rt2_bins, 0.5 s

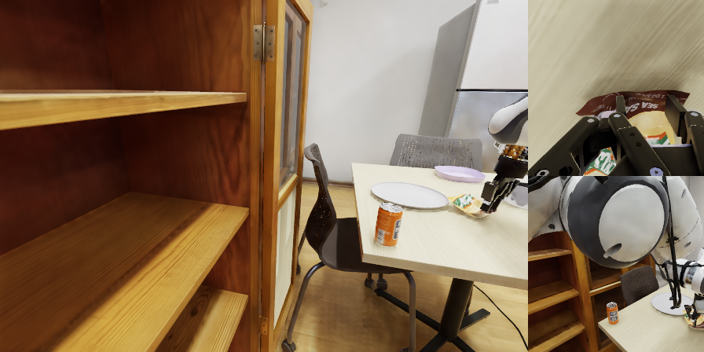R 561 -506 45, 16 2 -99, -9 100 1, 43. Camera 94 407 385, 90 -31 -31, -32 -95 0

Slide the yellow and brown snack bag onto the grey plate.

0 145 134 128 128 128 177 129
